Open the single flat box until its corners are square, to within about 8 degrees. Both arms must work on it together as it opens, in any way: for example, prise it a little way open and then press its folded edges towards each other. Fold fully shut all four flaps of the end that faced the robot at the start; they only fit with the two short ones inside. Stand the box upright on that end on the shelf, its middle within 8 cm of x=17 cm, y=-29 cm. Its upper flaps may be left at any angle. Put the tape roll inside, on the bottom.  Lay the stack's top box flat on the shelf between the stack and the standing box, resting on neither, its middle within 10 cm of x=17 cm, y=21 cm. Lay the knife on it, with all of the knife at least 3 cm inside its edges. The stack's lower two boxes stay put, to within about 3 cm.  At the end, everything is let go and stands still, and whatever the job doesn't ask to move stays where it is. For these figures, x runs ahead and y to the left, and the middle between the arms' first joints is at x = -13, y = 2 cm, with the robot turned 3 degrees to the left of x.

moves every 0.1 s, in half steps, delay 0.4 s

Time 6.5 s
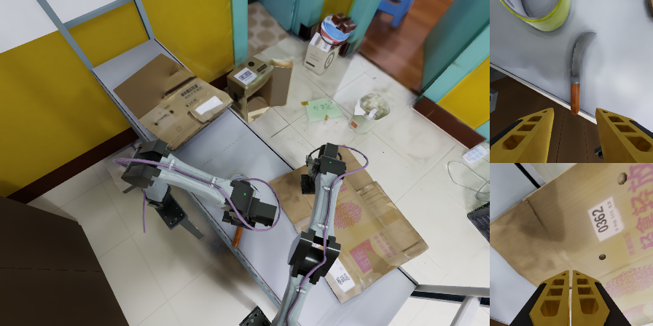C564 R563719325502600507600498497000 L495715294496600501596504473052

R503550503 L517540483496500490500
R503542506 L519534488496498490500
R504536507 L520528489496498490500
R504532507 L519520490496498490500
R504536507 L517516492497498491500
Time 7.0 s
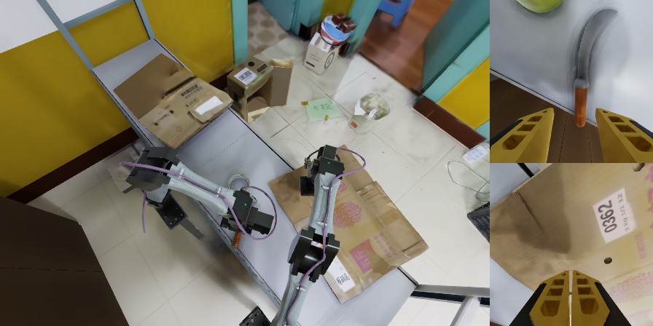C564 R563725324501600503600499497000 L493724291494600502596506472052

R503538506 L514518492497500491500
R503538506 L514520492499500493500
R503538506 L513522493497500494500
R503536506 L513520493497498494500
R503534506 L511514495496498493500
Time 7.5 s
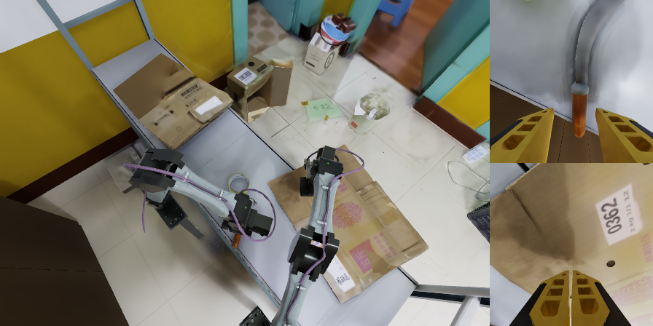C564 R563726324501600503600499497000 L494728291496600501596504472052

R504528507 L511508495499498493500
R504524507 L513504496497498494500
R504524507 L514502495497498494500
R503524506 L513502493497500494500
R503524506 L514502495499500493500
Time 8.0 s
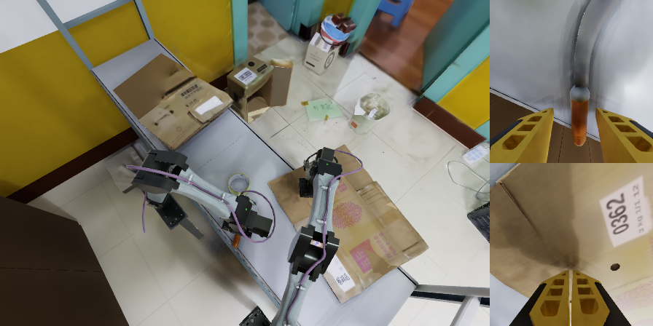C564 R563728324501600502600499497000 L494731291495600501596505472052

R503520503 L511502495497500494500
R501514501 L509502497
R501504501 L503500497
R501504501
R501504501
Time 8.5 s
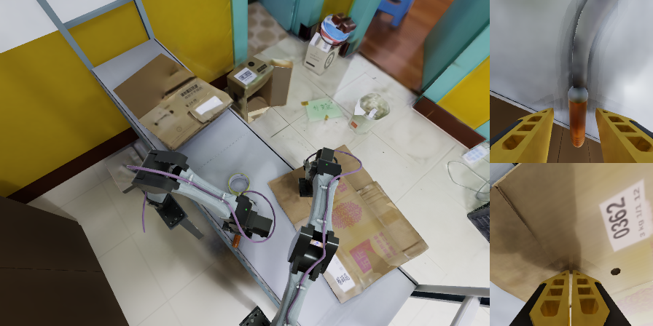C564 R563731324501600502600499497000 L495731291497600501596503472052

R501504501
hold
hold
hold
hold
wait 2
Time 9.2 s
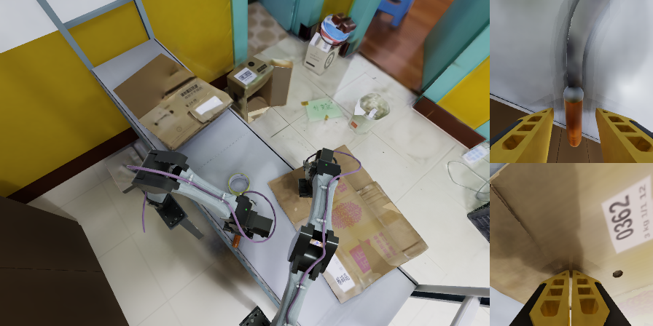C564 R563731324501600502600499497000 L496731290498600500596502472052

R500508497 L500500500500500500460
R500514497 L500500500500500500460
R500520497 L500500500500500500468
R500526497 L500500500500500500478
R500526497 L500500500500500500478
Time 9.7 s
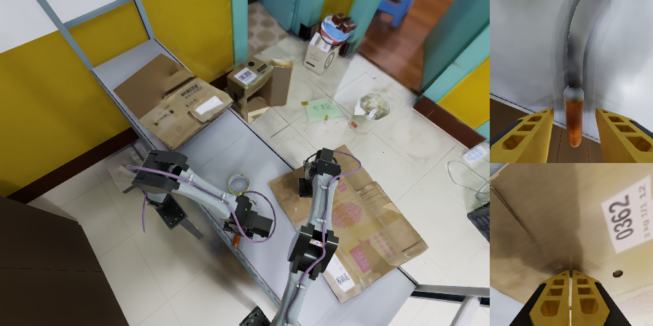C564 R563731324501600502600499496000 L496731290498600500596502472032

R500526497 L500500500500500500478
R497526494 L500470500
R494526491 L500440500
R493526490 L500422500
R485526479497498500500 L500396508499498496490
R475526468497496500500 L497382520499496493490
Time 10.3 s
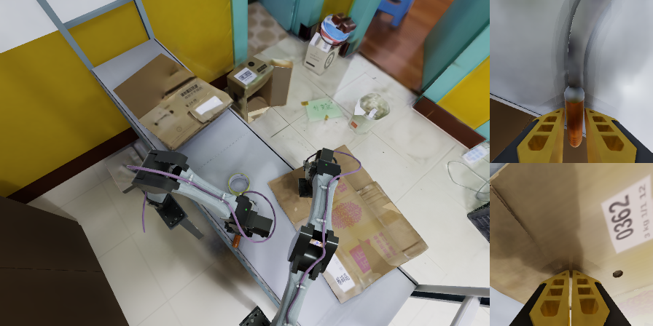C564 R563731324501600503600499496000 L496731290498600500596502472022

R474526464494496500500 L490392524499496496490
R464526454489492503500 L478414543500494497490
R453526440484488504500 L466434566500492500490
R443526427481484507500 L457442583500490500490
R443526427477484508500 L459458564
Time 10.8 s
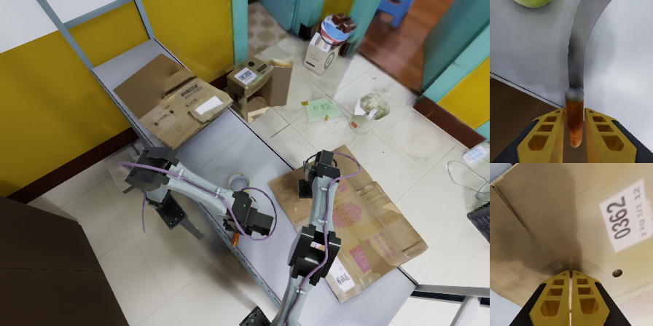C564 R563731324503600509600497496000 L495719291498600500596502472022

R436526420472482511500 L454464561501498501490
R432526410470482512500 L454468564501500501490
R423528397469480514500 L448464578501496501490
R424528398467480515500 L458464566
R424528398466480516500 L455466563500500500490
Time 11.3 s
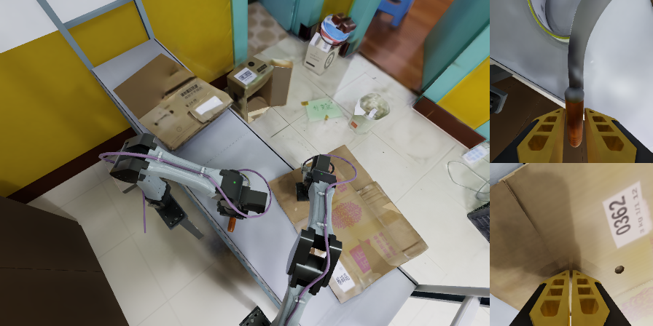C564 R562731323507599514600493499000 L490711302499600499598501480022

R425528397466480516500 L451468567501500501490
R423528388466480516500 L443466580501498501490
R427528393464482515500 L454470561
R428526391464482515500 L452472557501502501490
R428526388464480515500 L449476563501502501490
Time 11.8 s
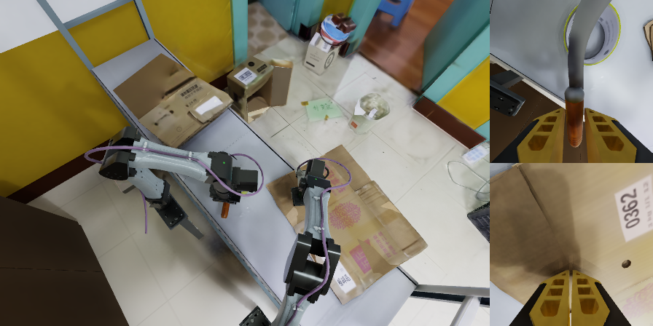C564 R557730319508599515600491505000 L484708315499600499599501487022

R423528380463478516500 L443476577501498501490
R428526388463482516500 L451478559
R434526391466484516500 L452480554500502500490
R500500500500500500500 L500500500500500500490
R500500500 L500500500
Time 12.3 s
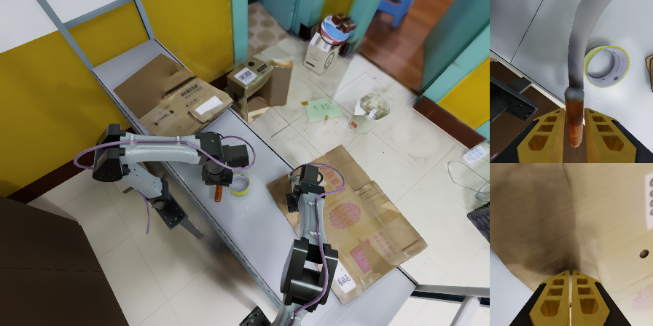C564 R551730312508599514599491512000 L477704329499600499600501494022

L504500493
R499500496 L498498507
R499500496 L500498508
R497500497 L500496508
R493512484491498503500 L485492534
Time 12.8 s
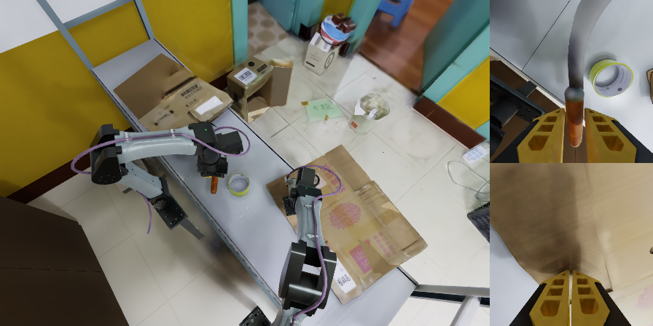C564 R550730311507599513599491513000 L474704332498600498600501494022

R489522472486498505500 L469490560
R486528469483498505500 L465488564
R481536454477498508500 L461486566
R474548439470498512500 L458484566501508499490
R470554429466498514500 L456482564501508499490
R463556416462496515500 L456482567501506499490
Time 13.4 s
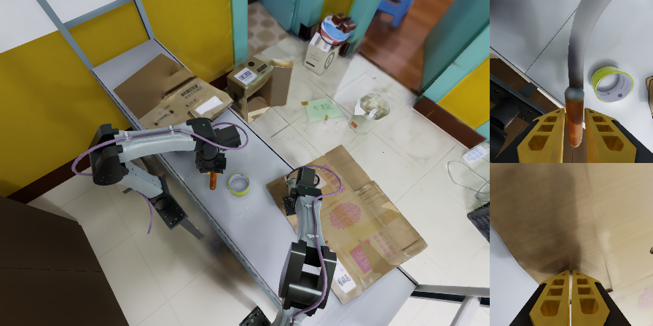C564 R550730311507599513599491513000 L471704340499600498600501501022

R456560403456496518500 L458484569503504500490
R451562389452496519500 L458484577503502500490
R451562389452496519500 L474482556
R444562379450494520500 L475482560504504499490
R439558370449492522500 L472482569506502497490
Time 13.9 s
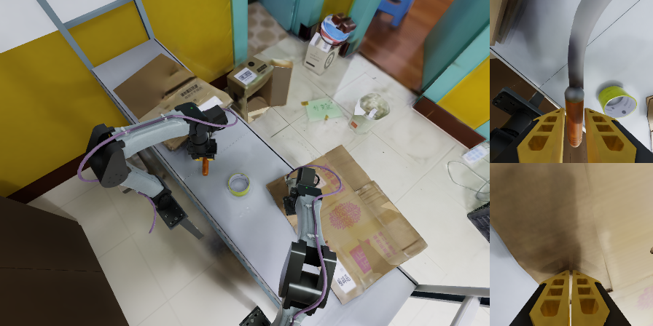C564 R550730311507599513599491513000 L462704353499600497600501505022

R439558373449492522500 L476482559506502497490
R439558373449492522500 L488482539506504497490
R440558372447492523500 L502480520507510496490
R440558372446492522500 L508480517509508497490
R440558372446492522500 L508480517509506497490
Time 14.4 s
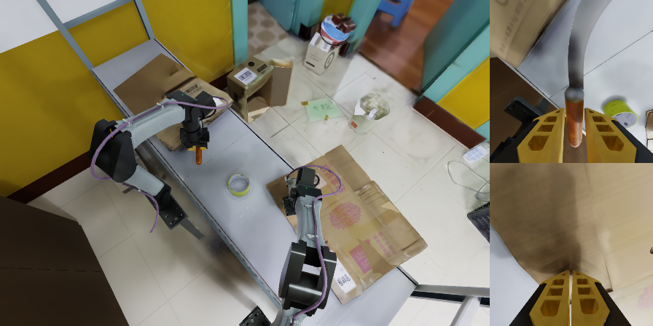C564 R550730311508599514599490513000 L455705364498600495599502511022

R440558372446492522500 L508480517509506497490
R440558372446492522500 L505482514506504497490
R440558372446492522500 L501490507
R440558372446492522500 L499496501
R440558372446492522500
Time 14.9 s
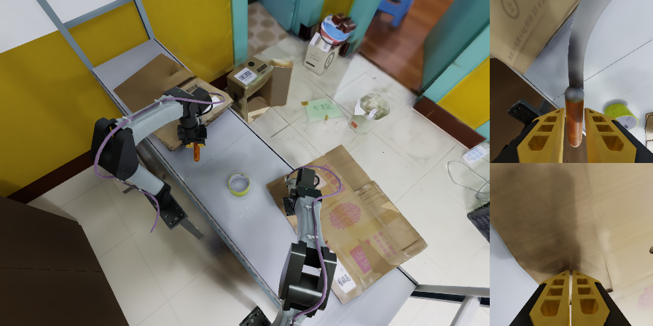C564 R550730311508599514599490513000 L455704365500600497600501509022

R440558372446492522500
R440558372446492522500
R440558372446492522500
R500500500500500500500 L500500500
hold
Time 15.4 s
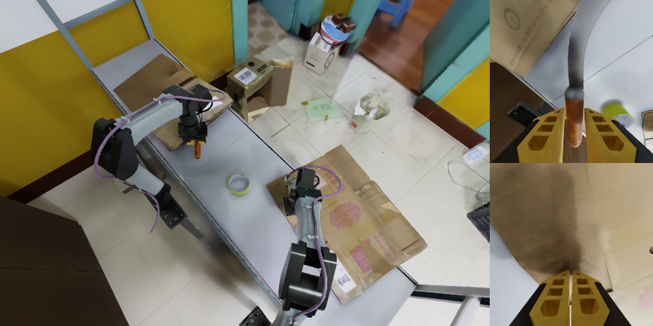C564 R550730311508599514599490513000 L456702367501600498600500507022

R496506493
R496506490
R496506490
R496488490496500501540 L484502527500496500490
R496470490496500501540 L469502552500492500490
R493454490497498503540 L456504573500488500490
R490454487496498504540 L465504556500492500490
R495446483497494500533 L466504555500494500490
R499440479501492496513 L465502562503496500490
R502434473502488493500 L456502576503492500490
R503432477503488492500 L464504557503494500490
R506430461504484487500 L464504557501494501490
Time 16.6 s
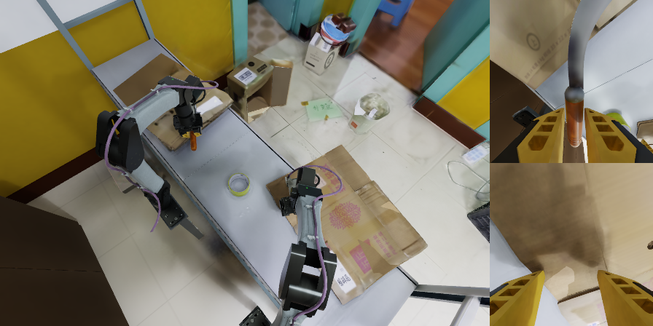C564 R550729310508599511599491513079 L450703376500600497599500514022

R511434445505480482500 L464504563501494501490
R517438434503476477500 L453504578501490501490
R519438459507478479500 L462506556500492500490
R523440466510478476500 L459506550499494501490
R525442465510476476500 L459506553499494501490
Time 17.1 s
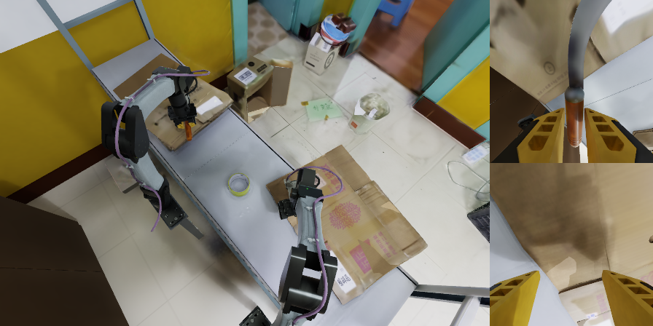C564 R549727304509599507598490519080 L443703390501600498598500521022

R525444451508474473500 L453506570499490501490
R523444466510478476500 L461508552499492501490
R528444462510476473500 L461510549496496501490
R531446454509474472500 L458508549
R529448450508474473500 L459508553496498501490
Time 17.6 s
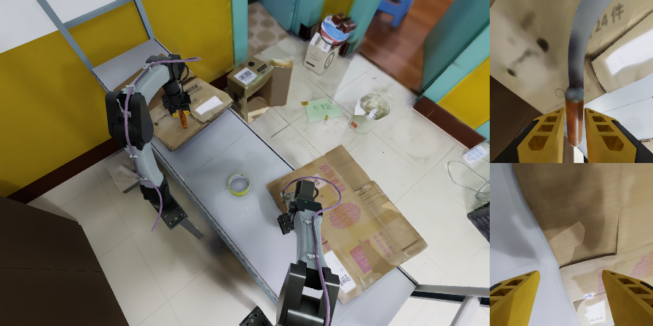C564 R550726293516599505593484532080 L435703404501600500596499528022

R527448468509482478500 L454516556
R526450492513490482500 L454518550
R523456503513494488500 L462516542
R518460499512496489500 L468530528
R517460497510496490500 L477538514493502501490
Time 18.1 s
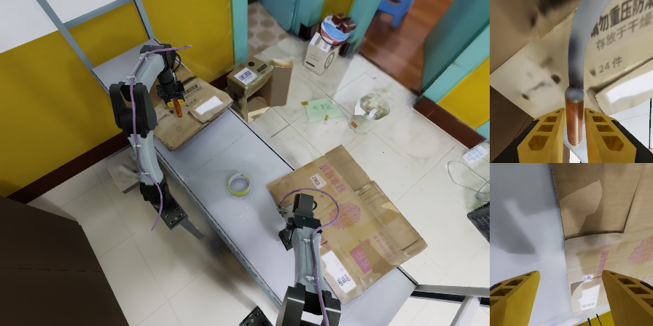C564 R552723283524597506586476544080 L428704417501600500595499532022

R517460497510498490500 L483538508
R514462500510498493500 L486540508
R510472502509500494500 L487536507
R503486500 L489536508
L489540505
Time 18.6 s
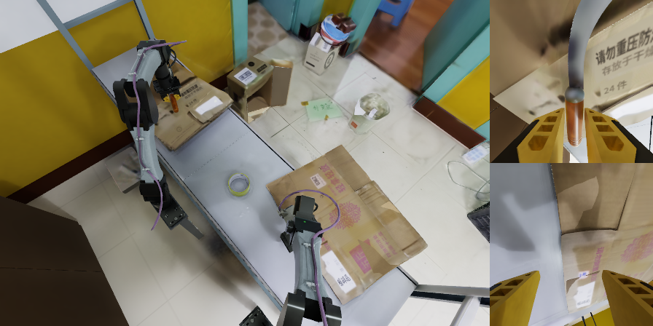C564 R553722283527596508584472546080 L424708423501600498595500531022

L489544503
L489544503
L490542504
L490540504
L489536503
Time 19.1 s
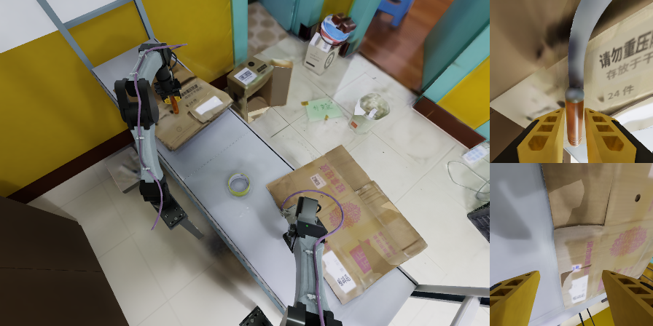C564 R554718283530595512584468545080 L423711424501600497595500531022

L489532503
L489528503
L489526500
L489526500
L490526498
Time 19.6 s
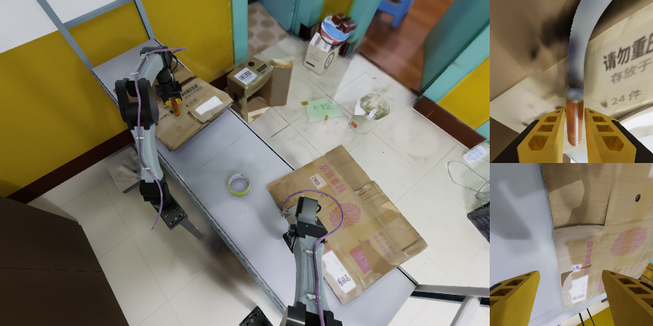C564 R555718283530595512584468545080 L423713424501600498595500531022

L490522498
L494516500
L499510501
L500506503
L500504500
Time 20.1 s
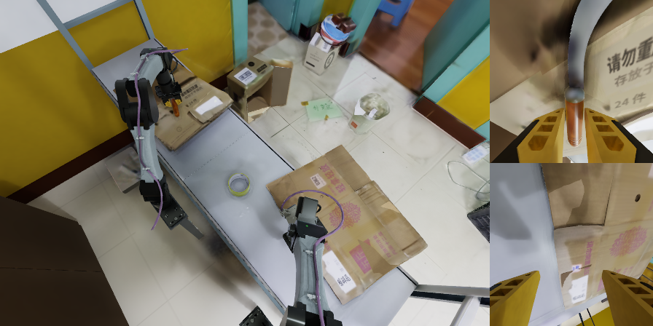C564 R555718283530595512584468545080 L422715424501600498595500531022

hold
hold
hold
R504518501 L500502500500500500534
R507536504 L500502500500500500534
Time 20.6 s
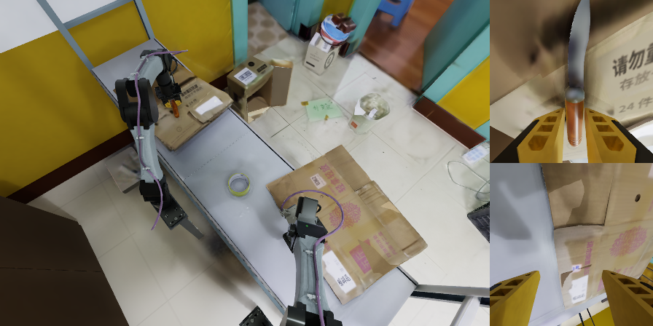C564 R555718283530595512584468545080 L422716424500600498595500531022

R510552504 L500480500500500500527
R513564504 L501456499
R511562503 L507426493500502500500
R510552502 L516402488500504500500
R506536503 L517410481
R506532503 L539432457497510500500
R504534499 L561450439497516500500
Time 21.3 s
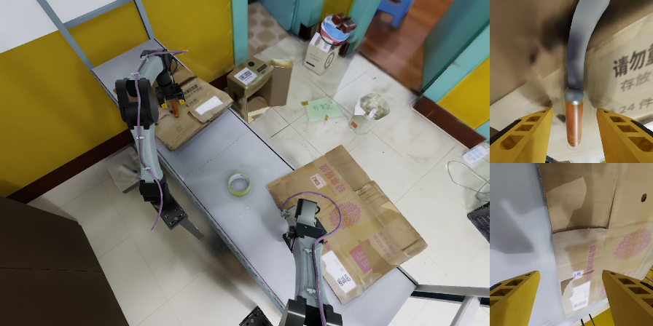C564 R555724284530594513584467544080 L422714425500600498595500531055

R503536494493498501500 L576454429499520499500
R502532493493498501500 L585444435504522499500
R503528494493498501500 L582442443511520497500
R503524494493498501500 L579450446514518497500
R502524493493498501500 L562456460513514496500
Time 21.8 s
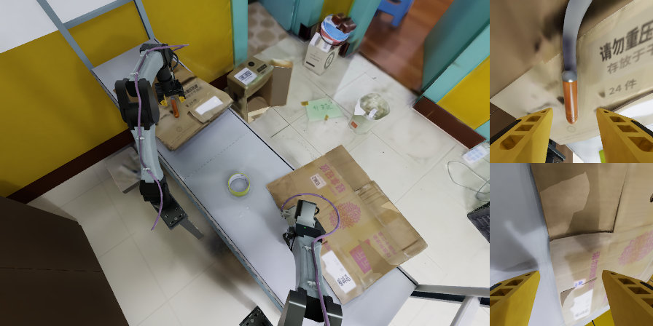C564 R556727285531594515584466543080 L428710418499600493597503526055

R503522492491498503500 L563458464513512496500
R503522492491498503500 L564460463514512495500
R503520492493498501500 L576462449513514496500
R500512494 L566458459513510496500
R500512494 L566458462514510495500
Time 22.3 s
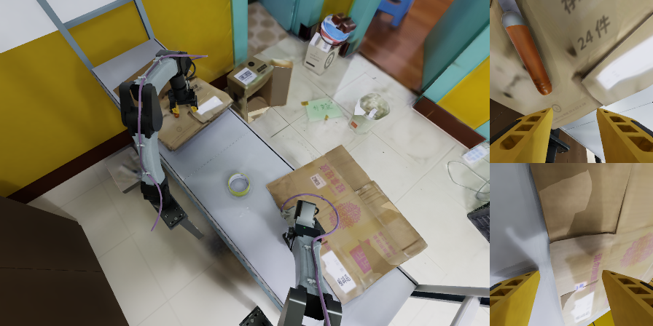C564 R556728285531594515584466543080 L441707408498600492599503512055

R500512494 L566462459514510495500
R502512493 L572466448511512495500
R502512493 L563462459511510495500
R500512494 L563462459511508495500
R502512493 L563464456510508493500
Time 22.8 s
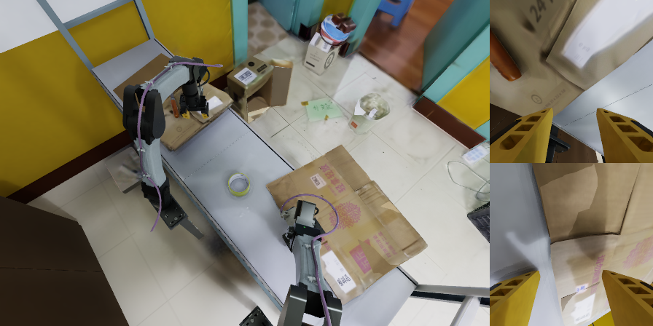C564 R556729285530594514583467544080 L451708400497600493600503501055

R502512493 L570466446510510493500
R502512493 L562466454510510493500
R502512493 L562466454510508493500
R502512493 L563468453509508492500
R502512493 L572470445509510492500
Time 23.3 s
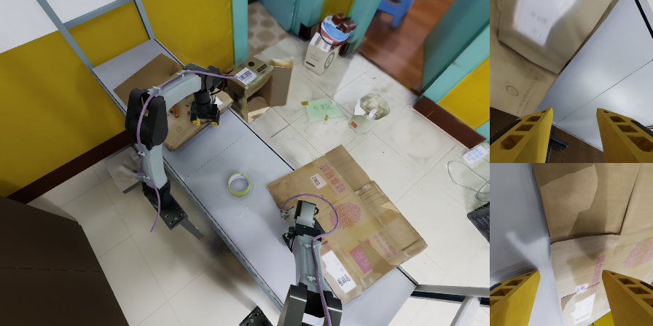C564 R556729285530594514583467544080 L465708390496600494599503489055

R502512493 L560468453509510492500
R502512493 L559470452509508492500
R500512494 L562472452507508490500
R502512493 L569476445507510490500
R502512493 L559476452506508492500
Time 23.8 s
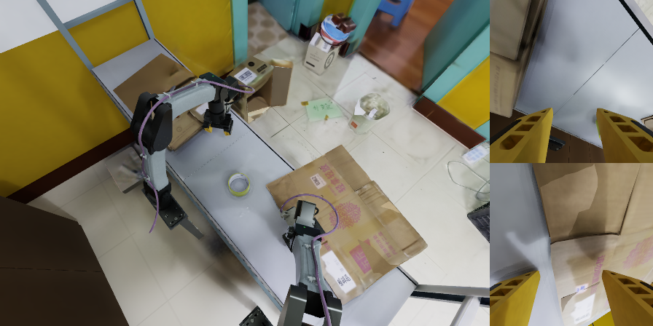C564 R556729285530594514583467544080 L477709380495600495597504477055

R502512493 L562480452506508492500
R502512493 L563484453504508493500
R502512493 L573486446504512493500
R502512493 L566488456503510494500
R502512493 L570488460503508494500
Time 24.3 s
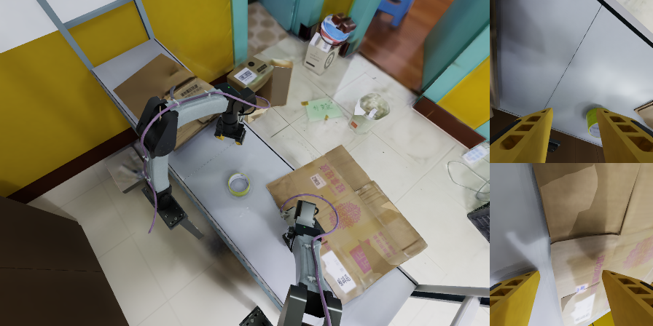C564 R556729285530594514583467544080 L487709372496600497595503469055

R502512493 L574486462503508492500
R502512493 L583486453503510492500
R502512493 L569484456503510492500
R502512493 L570484455503510492500
R502512493 L572486453502510493500
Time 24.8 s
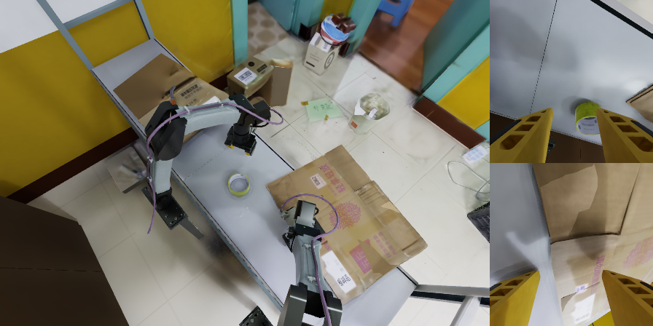C564 R556729285530594514583467544080 L498711362495600497591503459055

R502512493 L583486448502512493500
R502512493 L567486452500510494500
R502512493 L560486450500510497500
R502512493 L559486449500508497500
R502512493 L569488442500512497500
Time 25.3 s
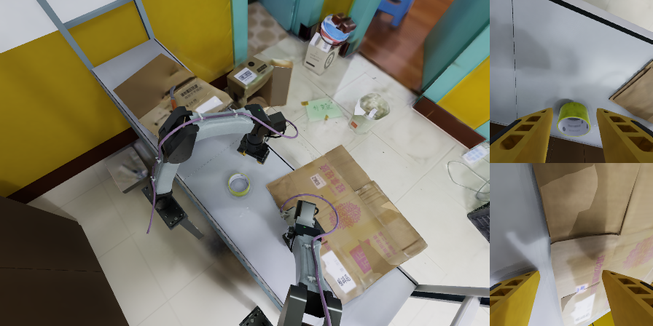C564 R556729285530594514583467544080 L512713354497600499586502449055

R502512493 L550488446499510499500
R502512493 L548488443499506501500
R502512493 L549488444
R502512493 L558490444499500501500
R502512493 L558498436
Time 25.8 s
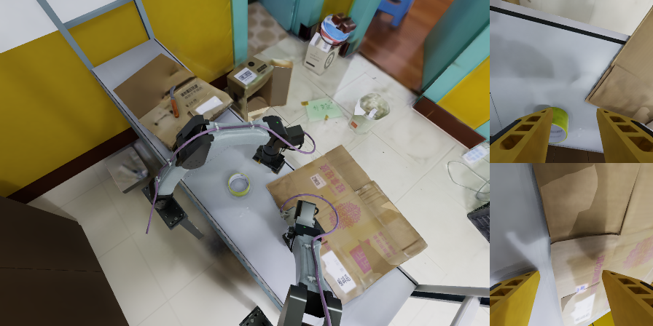C564 R556729285530594514583467544080 L525716345499600500580501440055

R502512493 L552504433
R502512493 L535500447499494504500
R502512493 L515514461497494506500
R502512493 L502528473497494506500
R502512493 L500518480497494503500
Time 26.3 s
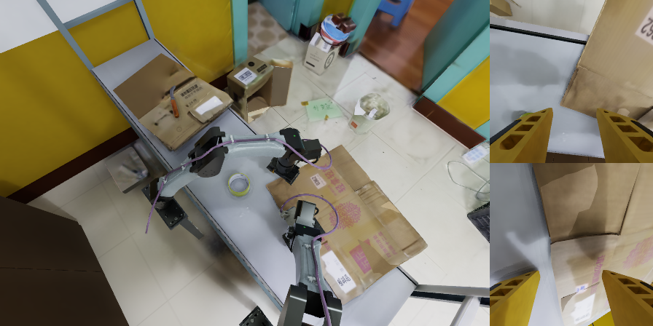C564 R556729285530594514583467544080 L539719336500600500578500437055

R502512493 L500528483
R502512493 L500536483
R502512493 L503538483
R502512493 L509524483
R502512493 L513516485
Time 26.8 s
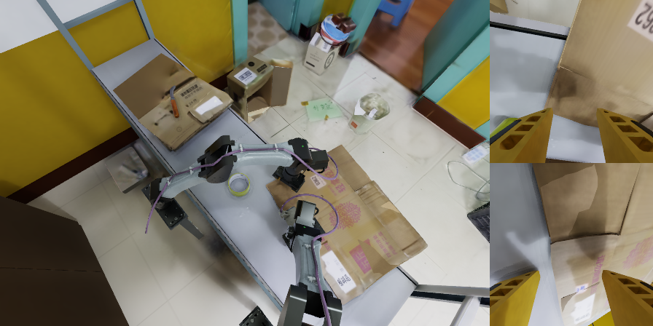C564 R556729285530594514583467544080 L541725333498600500579502438055

R502512493 L510516485
R500512494 L506518483
R502512493 L506512483
R502512493 L503516483
R502512493 L502522482
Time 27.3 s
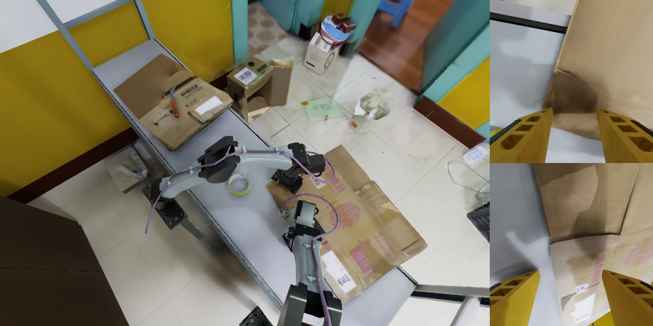C564 R556729285530594514583467544080 L540731333498600500579502438055

R502512493 L503528483
R502512493 L500530483
R502512493 L503530483
R502512493 L502530484
R502512493 L502530482
R502512493 L502530482
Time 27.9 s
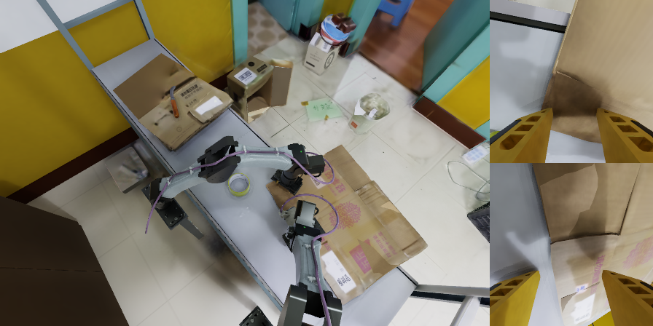C564 R556729285530594514583467544080 L540732333498600500579502438055

R502512493 L502530484
R502512493 L500530483
R502512493 L502530482
R502512493 L502530482
R502512493 L500530483
R502512493 L500530483
R502512493 L502530482
R502512493 L502530482
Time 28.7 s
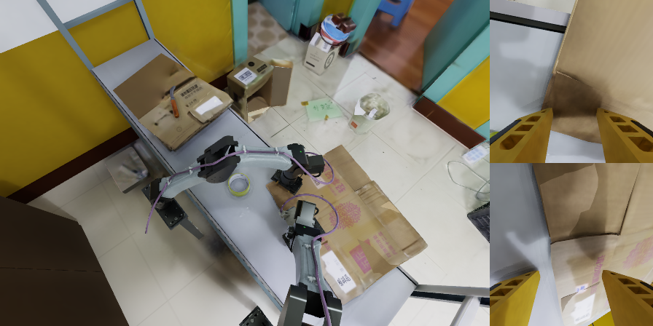C564 R556729285530594514583467545080 L540732333498600500579501438055

R502512493 L500530483
R502506493 L500530483
R502498493 L502530482
R503500494 L500530483
R503502494 L502530482
R504502496 L502530482
R504504496 L500530483
R504504496 L500530483
R504504496 L502530482
R504504496 L502530482
R504504496 L502530482
R504504496 L500530483
R504504496 L502530482
R503502497 L500530483
R503502497 L500530483
R503502497 L502530482
R503502497 L502530482
R503502497 L500530483
L500530483
L500530483
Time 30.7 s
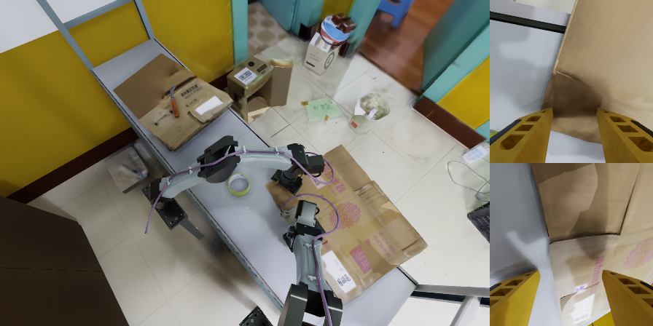C564 R556729285530595513583468545080 L540732333498600500579501438055

L500530483
L500530483
L500530483
L500530483
R501502499500502500460 L500530483
R501502499500502500460 L502530482
R500496500501500499476 L500530483
R501490507506500497494 L500530483
R501490507 L499530482
R503490509506500497500 L499530482
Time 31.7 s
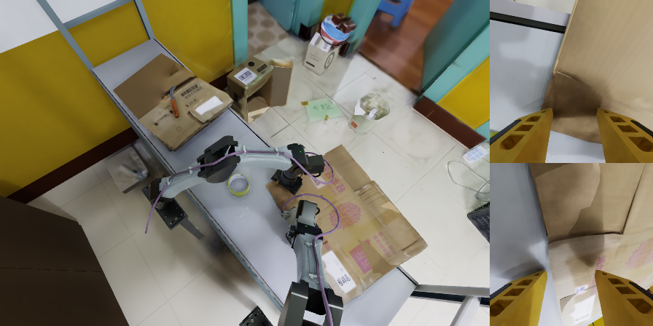C564 R556731284528595510584470545042 L541732333499600500579501438055

R503490509506500497500 L497530483
R503490509 L497530483
R503490509 L497530483
R503490509 L499530482
R501486507 L497530483
R501484507506500497500 L497530483
R501476507506500494500 L499530482
R501468507506500494500 L497530483
R503462509507500493500 L497530483
R501462507506500494500 L497530483
R501462507504500493500 L496530482
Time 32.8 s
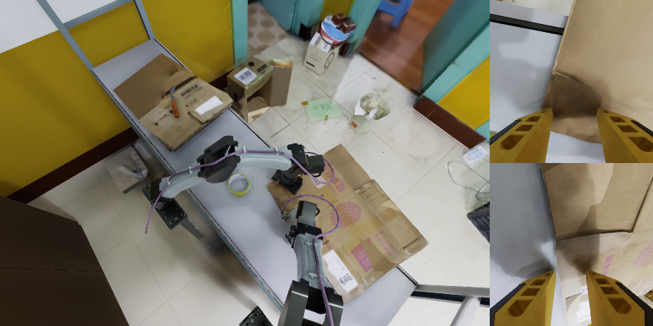C564 R557731283529595510584470545036 L541732333499600500579501438055

R500462506506500492500 L496530482
R491468503506500492500 L496530482
R484474498506500492500 L496530482
R477486494504500493500 L496530482
R472496488 L496530482
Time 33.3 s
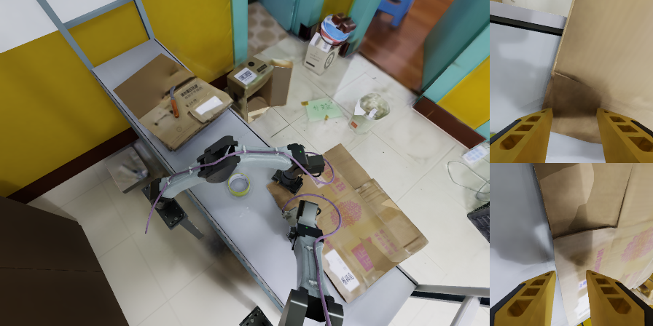C564 R558726284533594513583465544036 L541732333500600500579500438055

R472500485501500499500 L496530482
R472500485501502499500 L496530482
R473500487 L496530482
R478500491 L496530482
R482502493 L496530482
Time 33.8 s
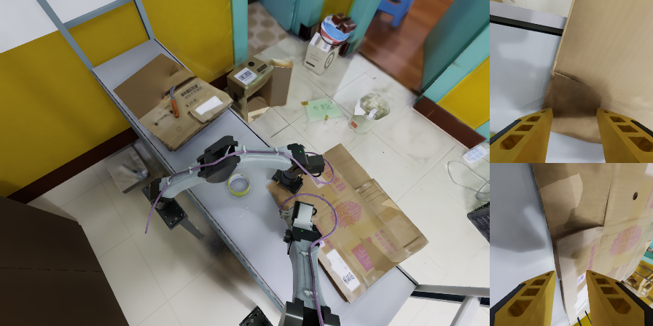C564 R556722284539590517579457543036 L541732333500600500579500438055

R483502491 L496530482
R483504491 L496530482
R483504491 L496530482
R482504493 L496530482
R485504493 L496530482
